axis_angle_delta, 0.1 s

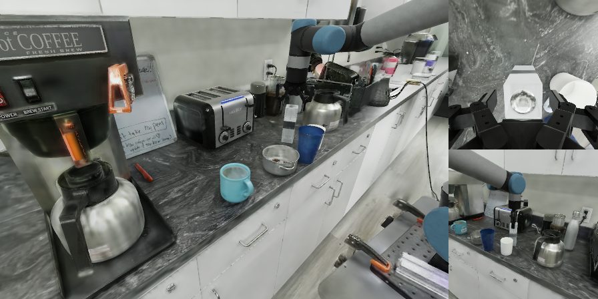R 619 -16 143, 1 0 -100, -79 -62 -1, 70. Camera 47 639 425, 75 -44 -49, -52 -85 -2

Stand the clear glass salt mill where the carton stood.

position: 0.0 0.1 -0.6; rotation: 0.51 0.63 0.58 0.6; gripper: 3.0
